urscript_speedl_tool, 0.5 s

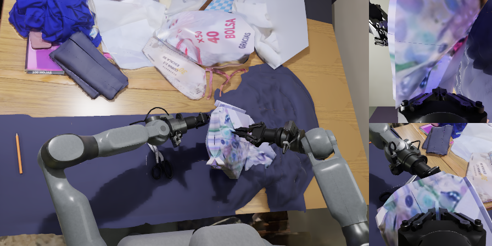R 464 979 321, -60 74 28, 43 0 90, 10. L 441 1043 404, 95 4 31, -3 100 -1, 0. Camera 1222, 25 92 31, 96 -26 0

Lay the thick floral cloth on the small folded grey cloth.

speedl(in_tool([0.000, 0.000, 0.000, 0.00, 0.00, 0.00]), a=5) # right
rq_move(255) # right
speedl(in_tool([-0.010, -0.016, 0.004, 0.00, 0.00, 0.00]), a=5) # left
rq_move(255) # left
